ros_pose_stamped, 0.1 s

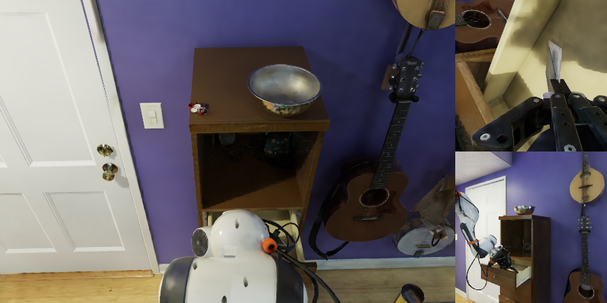R 496 -108 169, 50 -57 -66, -44 49 -75, 3. Camera -207 2 1199, 74 2 -68, 3 -100 0
pose: {position: {x: 0.4965, y: -0.1080, z: 0.1693}, orientation: {x: -0.324, y: 0.851, z: -0.388, w: 0.144}}
gripper: {position: 0.0027}

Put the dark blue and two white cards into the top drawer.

pose: {position: {x: 0.4989, y: -0.1077, z: 0.1684}, orientation: {x: -0.317, y: 0.854, z: -0.387, w: 0.145}}
gripper: {position: 0.0000}
